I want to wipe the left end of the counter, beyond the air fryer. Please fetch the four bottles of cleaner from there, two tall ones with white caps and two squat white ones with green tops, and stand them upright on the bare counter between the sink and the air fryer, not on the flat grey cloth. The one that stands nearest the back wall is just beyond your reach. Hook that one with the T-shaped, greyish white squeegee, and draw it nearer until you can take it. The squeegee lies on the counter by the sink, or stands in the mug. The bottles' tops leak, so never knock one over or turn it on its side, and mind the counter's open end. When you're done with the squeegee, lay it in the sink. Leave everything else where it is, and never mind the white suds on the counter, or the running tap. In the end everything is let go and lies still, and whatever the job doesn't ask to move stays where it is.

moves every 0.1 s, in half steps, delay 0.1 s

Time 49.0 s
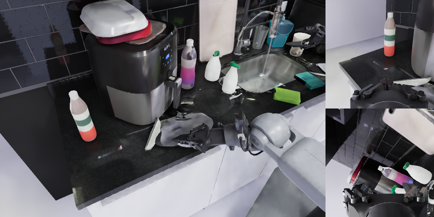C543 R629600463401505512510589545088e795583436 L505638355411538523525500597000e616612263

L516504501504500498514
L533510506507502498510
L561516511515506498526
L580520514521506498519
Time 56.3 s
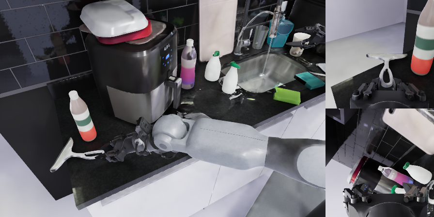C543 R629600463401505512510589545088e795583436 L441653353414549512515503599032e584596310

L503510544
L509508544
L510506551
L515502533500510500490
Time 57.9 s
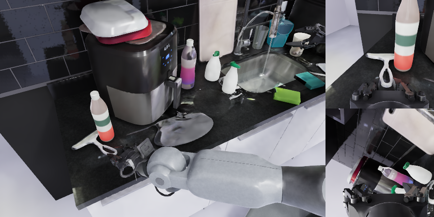C543 R629600463401505512510589545088e795583436 L452654355432549555564503577032e584593290

L523510469499516499490
L523508472499516499490
L522510471499514499490
L514508483499508499490
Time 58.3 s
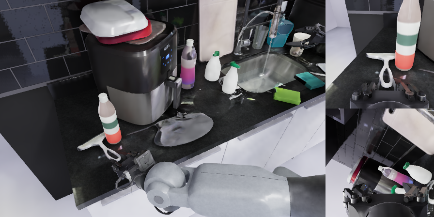C543 R629600463401505512510589545088e795583436 L456654350439549563573502569032e584591285

L505510491
L504506501
L504504501
L503504503
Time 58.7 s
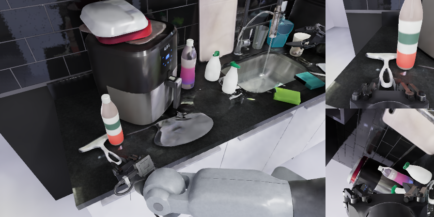C543 R629600463401505512510589545088e795582436 L457655348441550563574503567032e584590285

L503504503
L503504503
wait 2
R499500499508498494500 L484494496500498500490
R497502497516494485500 L464488491500496500490
R496498496523492478500 L449470464503490503490
R494498495527490476500 L448462435504486504490
R494496492530490476500 L476464423503484506490
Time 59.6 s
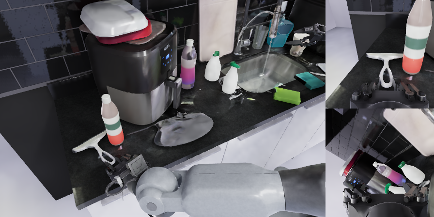C543 R628601463402515510518581556088e794576440 L451652345439549562572502569032e582588288

R494498495530490476500 L505462431503486506490
R493496490529488475500 L558462447503490506490
R493496493529490475500 L592456460504490507490
R493492493530490476500 L619460466503494506490
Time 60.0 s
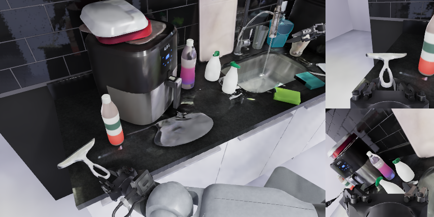C543 R628602463405531508527563573088e791564448 L454644328429545554562503579032e590586268

R493494493530488476500 L625456472503494506490
R493494493532488475500 L621458485503494506490e545366402
R494496495519492485500 L585480511e518408454
R494496492519492485500 L577480526503502503490
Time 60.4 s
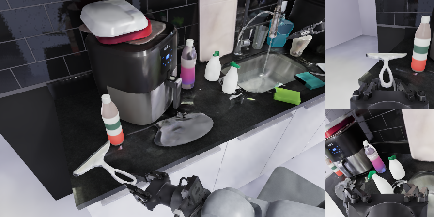C543 R626601462411545509530543585088e785549455 L476636320423540550556503583032e601565245

R498500496512496490500 L562480506503494506490
R493498490516494485500 L589490534497494506490
R490500493523494478500 L618496553504490504490e494438519
R477496484527496474500 L620472582510494507490e506478500
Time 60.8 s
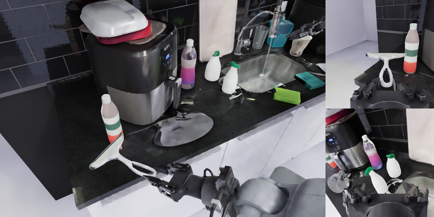C543 R626601462416553512532530590088e778536458 L490630324418534546550504586032e595539249

R471498478526500472500 L616466589509496508490
R456500465522504471500 L613468590509498508490
R441498461516510474500 L614472592510502507490
R433496457512512481500 L612476588509504505490e523592467
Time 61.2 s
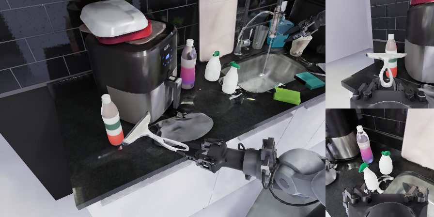C543 R619600459428565525541510591088e755513461 L513624340414525545547503588032e596541248

R434496460508516486500e351448490 L611478587509506505490e537622463
R439498462502516489500e372474490 L608476590510506507490
R439496462500516494500 L603476586507506507490
R444496467498518496500 L598476591509508505490
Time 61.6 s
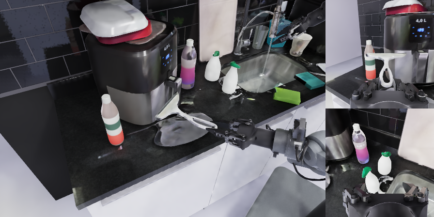C543 R608599454438570536552503585088e729502459 L533621356415520549550503586032e603563242

R445496465497518494500e404518495 L594478596509510505490
R444494469498518496500e408534502 L590484600507510504490
R444500467496518496500 L586486605506510505490e539630564
R445500465496518496500 L579488609506512505490e535618577
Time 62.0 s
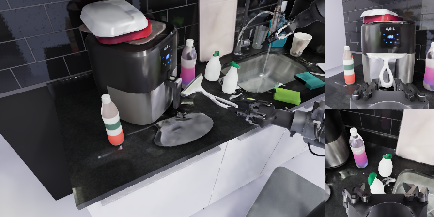C543 R597598448447572544566502575088e707504457 L555617378418513556557502582032e612595250

R444494467498520496500e410536485 L572494611506514503490
R451496471498518496500e420550491 L566496614504514504490
R454504468494514497500 L565496615503514506490
R475504482497508497500 L565498615503514506490
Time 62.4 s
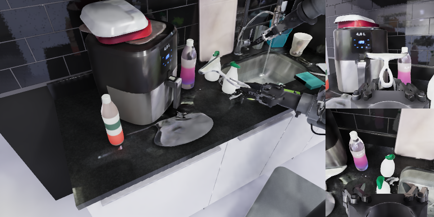C543 R588596444455574550575501566088e692509454 L568616399423509563564502577032e617614265

R490500490e485538513 L565498612503514506490e524556594
Re497548524 L560498605501514501490e526548590
R500508497 L557500597500512500490
R501504501 L541496571501508501490
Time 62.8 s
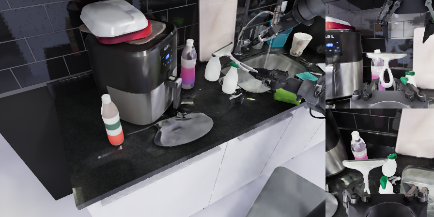C543 R585596441457575551577501564088e687515454 L583615423431506572572502569032e622626284

L529500549500506500490
Re502524513 L509500522
Re502524513 L499498507
R501506499 L496498499
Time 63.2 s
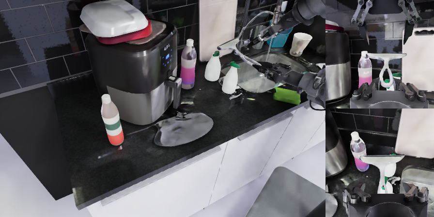C543 R585596442458575551577501563088e687516455 L589615434434505575575502566032e623629294

L497498500
L496498499
L496498499
hold
hold
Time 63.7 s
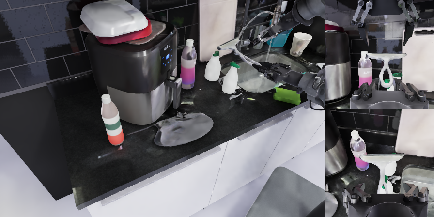C543 R585597442458575550577501563088e687518456 L589615434434505575575503566032e623629294

hold
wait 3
R493512507500500500492
R485524516500498500492
R476544529500498500481
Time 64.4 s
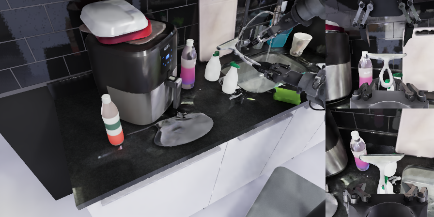C543 R584598442457575550577501564084e686520456 L589615434434505575575503566032e623629294

R470554538500500500485e486548512
R472556536499500499484e485552510
R474554528497500497491
R481540523499502499494
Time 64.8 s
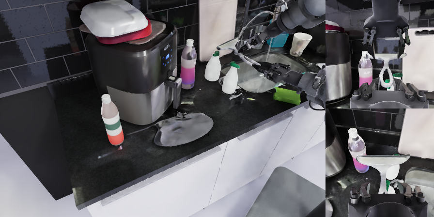C543 R578607449457575550576501565064e685527458 L589615434434505575575503566032e623629294

R485534519
R490518507500500500460e494522503
R497508503500500500460e499516504
R499502499500500500460
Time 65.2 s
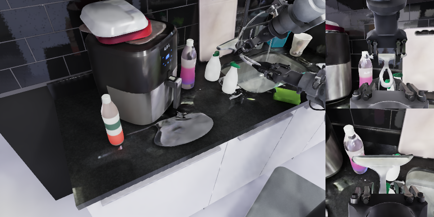C543 R575613452457575550576501564043e683531458 L589615434434505575575503566032e623629294

R501502501500500500464
R501502501500500500464
R500502503500500500464
hold
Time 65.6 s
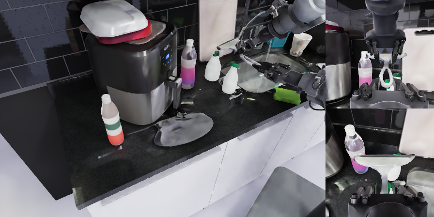C543 R575613452457575550576501565036e683532458 L589615434434505575575503566032e623629294

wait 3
L500498500500500500529
L500498500500500500529
L500500500500500500525
R498496496 L506502503500502500508
R498496496 L506502503
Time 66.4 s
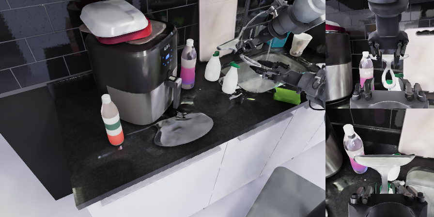C543 R576613453457575550576501564036e683532458 L588614433433505575575503566059e623629294

R498498496 L504502501
R497498497
hold
L515500487500500500505
L526498472500500500506
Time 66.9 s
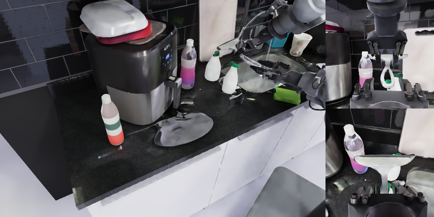C543 R575613452457575550576501565036e683532458 L589614433434505575575503566060e623629293

R516500509499502499490 L532502454499500499513
R530502520497504497490 L532502439499498499510
R558506540496506496490 L499510439498496496510
R580510555493510496490 L464516445497494494505
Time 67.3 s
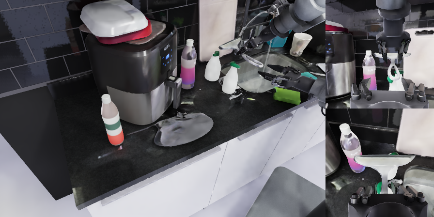C543 R579613455459577549577501564036e687532461 L594615423433506574574503567073e624627285

R599516570490512493490 L423520436496490493506
R607518578488514492490 L406526431494488492500e498472438
R600536583488514492490e596526538 L393526427493486493505e499470439
R592554580487514493490e587538532 L391530426494486492500
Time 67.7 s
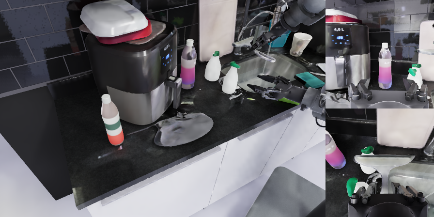C543 R598617468466582547582501558036e703533468 L579620410429513569570501571080e623622273

R573586574484514491490 L389528426493486493505
R558602570484512491490 L389530429493486493500
R542616564485512489490 L385524433494486495505
R532620560485512489490 L380524435494484495500e495482479
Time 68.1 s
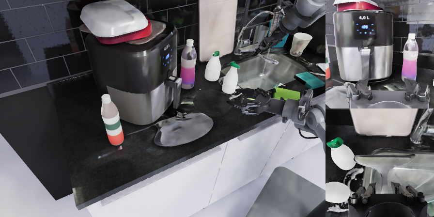C543 R610633482474588540586502551036e714541472 L557626396424520562563500577085e620614263

R521624547487508491490e494572503 L376520439494484495500e497492492
R518624539488508492490e490578499 L376522442494484492500
R515628525490506493490 L372514446494482495500
R512624519494504495490 L369508449496482496500
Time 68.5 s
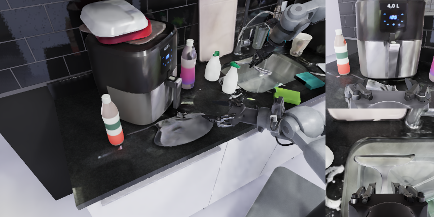C543 R614656492481592534589502546036e712553472 L533631385419527553555500584087e617611261

R510622510496502496490 L368508454498484496500
R509620505496502496490 L367504455497482497500
R507620504e475572482 L367506455496482496500e473510543
R504618501e474574478 L370506458497484494500e471510549
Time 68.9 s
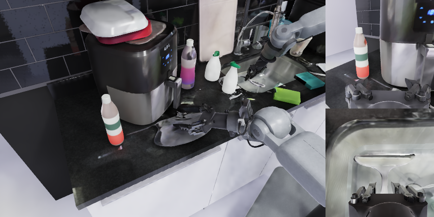C543 R614679495482593532589501545036e707564470 L507632376415530543545501589087e611611267

R505616494 L377506456498484496500
R504608496 L385504461498484496500
R506584497 L417506472498488496500
R507562496 L444506481498492496500
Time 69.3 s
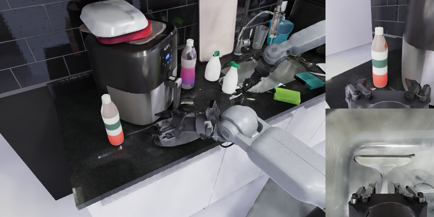C543 R614700495483593531589501545036e702576466 L484633369412533534536500593087e605611275

R503532497 L473508491
R503512497 L490502496
hold
hold
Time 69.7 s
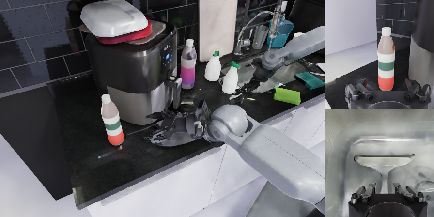C543 R614706495483594531590501545036e700580464 L479633367412535531534501594087e602610278

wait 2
R501508501
R501514501
R503512500
R503512497
R501514499
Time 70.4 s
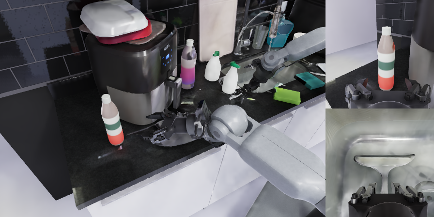C543 R614708495483593531590501544036e699581463 L479633367412535531534501594087e602610278

R501514499
R501514499
R501514499
R501512499
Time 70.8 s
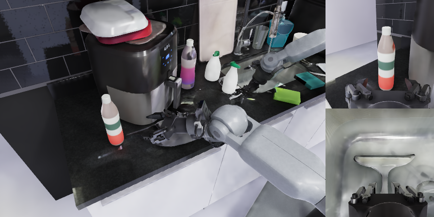C543 R614710495483593531590501544036e698582462 L479633367412535531534501594087e602610278

R503514497
R500500500
R500500500500500500490
hold
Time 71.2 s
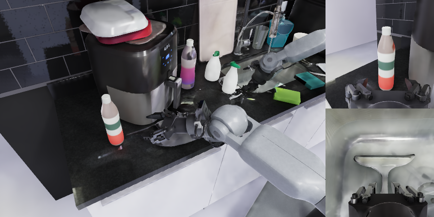C543 R613710496483593532589501545036e698582462 L479633367412535531534501594087e602610278

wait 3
R501502499500500500524 L485502505500504500500
R501502499500500500524 L466504510500506500500
R503486497500500500521 L439506509499510501492
R503470497500500500507 L424508514499514501492
R500436500 L413510511499508501491
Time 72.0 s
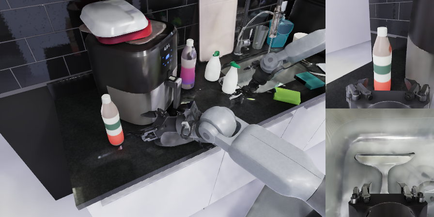C543 R614709495483593532589501545058e699581463 L471634371415535539541500591083e598608282

R500414500 L411510516499506501500
R498390496 L424512522
R504380493 L433510516
R507376487500500503509 L450508516
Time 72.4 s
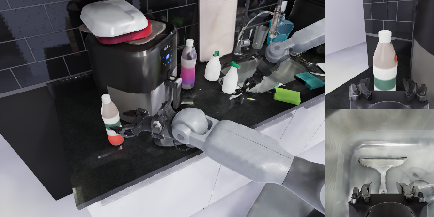C543 R615692493484593532589500545059e705572468 L455636376416534543546501589077e590603294

R512376484500500503509 L461504510
R518378478500500503516 L477504501500498500464
R520380475500500503512 L493502499500498500464
R518394475500500503515 L505488494499500499475
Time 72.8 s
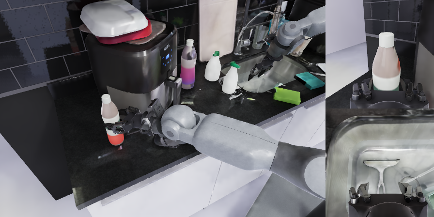C543 R619669488484593532589500545073e714561472 L449636379416534542545500589062e586600302

R516404480501500501510e540478507 L510472493500500500484
R511428485501500501509e528490505 L510458493500500503484
R504450487500500503505 L510446495502500504484
R505476494 L504456501
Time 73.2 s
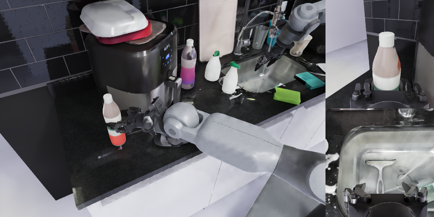C543 R622652484483593532589501545087e720556474 L451634377417537541545501589057e587600299

R500488500 L499474501
R500496503 L497486500
L497486500
L497484500
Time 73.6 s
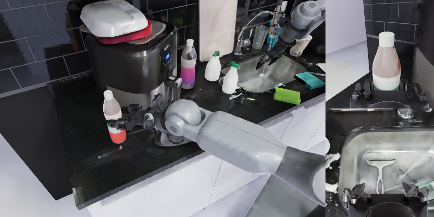C543 R623651483483593532589501545088e721556474 L452631377417536542545501589057e587600297

L497488500
L497492500
L497496500
L499496499
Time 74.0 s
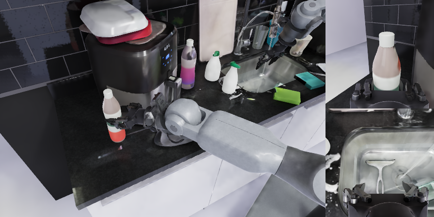C543 R623650483483593532589501545088e721555474 L452630377416535542545501589057e587600297

hold
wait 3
L518498498
L537496493500502500490
L570496486500506500490
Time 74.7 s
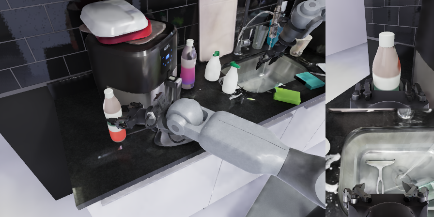C543 R623650483483593532589501545088e721555474 L454629376416534542545501589057e588601294

L593492480500506500490
L611490486500508500490
L620488494500510500490
L622492510500512500490
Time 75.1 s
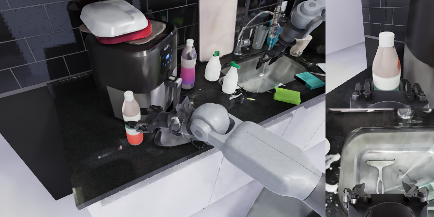C543 R623650483483593532589501545088e721555474 L472627372418535545548500588057e596604278

L622492521500512500490
L620496538500512500490
L616498548499512501490
L615500555500512500490e518504484
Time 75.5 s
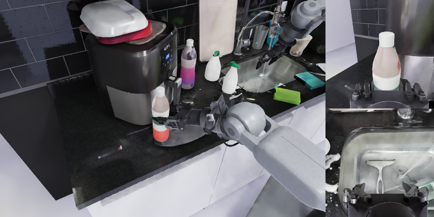C543 R623650483483593532589501545088e721555474 L493626375420534550553501585057e603605268

L614502560499510499490e514506491
L613502564499512499490
L611504568501512499490
L602506576500512500490
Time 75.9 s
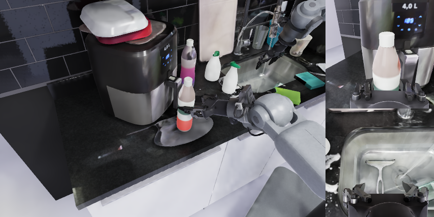C543 R623650483483593532589501545088e721555474 L518625388425534556560501580057e607608267

L596508584499512499490
L576504598500512500490
L562504607500512500490e480520571
L538508612500510500490e470512585
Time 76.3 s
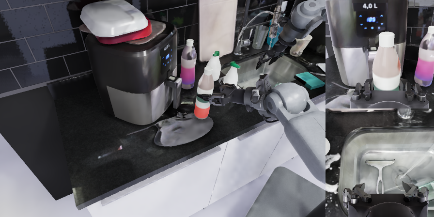C543 R623650483483593532589501545088e721555474 L535626407430534562566501575057e608614278

L524510618500510500490
L514512617500510500490
L511514611497510500490
L506530582497506500490
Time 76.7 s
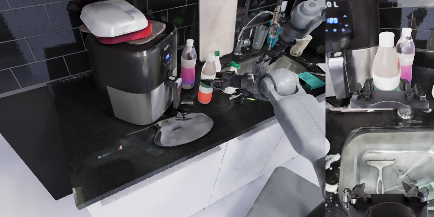C543 R623650483483593532589501545088e721555474 L540628431434534567572500570057e603617295

L503542558e486494544
L501550525e486490517
L500540508
L500524503
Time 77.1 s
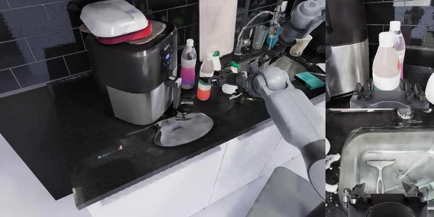C543 R623650483483593532589501545088e721555474 L541633441436534569573500568057e601617304

L500512500
L504504501
L504504501
L504504501
L504504501
L504504501
hold
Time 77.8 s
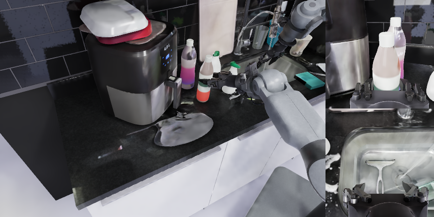C543 R623650483483593532589501545088e721555474 L541636441436534568573501568057e601617304

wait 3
L500504500
L500506500
L500506500500502500533
L500504500500502500533
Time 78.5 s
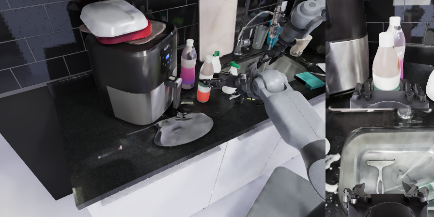C543 R623650483483593532589501545088e721555474 L541636441436534568573501568057e602617304

L498508496499500499526
L500508497499500499508
L500508497
L500508497
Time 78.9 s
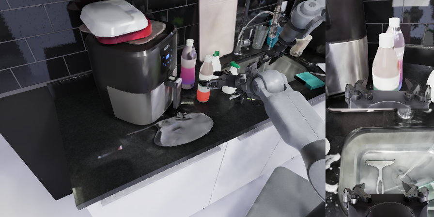C543 R623650483483593532589501545088e721555474 L541636442436534569573500568088e601617304

L500508497
L499506499
L512500487
L523494475
L545480457
L560470441
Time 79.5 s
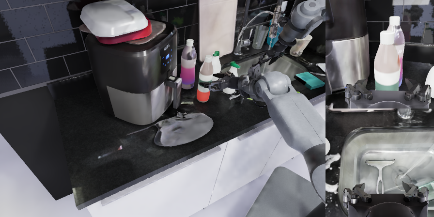C543 R623650483483593532589501545088e721555474 L544636437436535569573501568088e602617300

L570468437e506490432
L570468437e505486433
L556472454
L543480469
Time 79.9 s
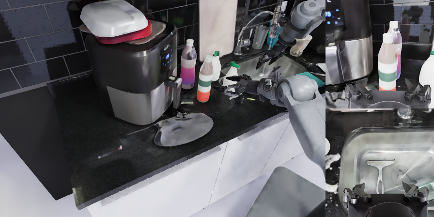C543 R623650483483593532589501545088e721555474 L555631425435535568573501568088e603615288

L518488484
L506496497
hold
hold
